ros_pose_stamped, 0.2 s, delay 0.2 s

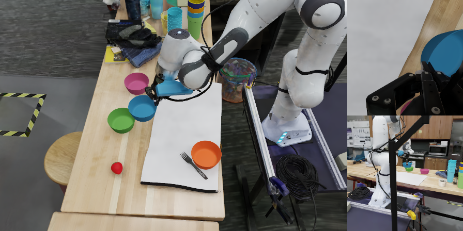R 537 -51 127, 27 5 -96, 93 24 27, 2. Camera 515 693 1012, -4 -60 -80, -100 7 0
pose: {position: {x: 0.5374, y: -0.0506, z: 0.1275}, orientation: {x: 0.610, y: 0.781, z: 0.103, w: 0.090}}
gripper: {position: 0.0024}

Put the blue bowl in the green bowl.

pose: {position: {x: 0.6322, y: -0.0337, z: 0.1150}, orientation: {x: 0.700, y: 0.701, z: 0.094, w: 0.099}}
gripper: {position: 0.0000}
